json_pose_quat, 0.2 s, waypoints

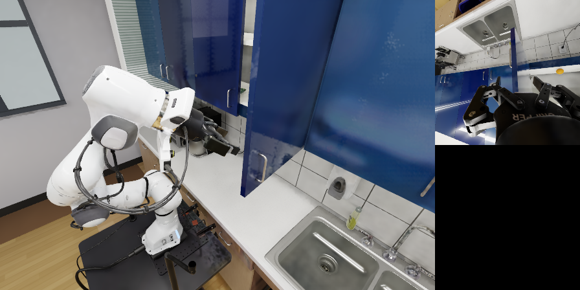R 83 -383 979, 77 -31 -56, 38 93 1, 87. Camera -245 -722 1275, 53 65 -54, 77 -63 0
{"arm": {"position": [0.083, -0.383, 0.979], "rotation": [0.462, 0.172, 0.866, -0.086], "gripper": 0.087}}

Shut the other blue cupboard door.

{"arm": {"position": [0.124, -0.407, 0.968], "rotation": [0.457, 0.143, 0.874, -0.075], "gripper": 0.088}}
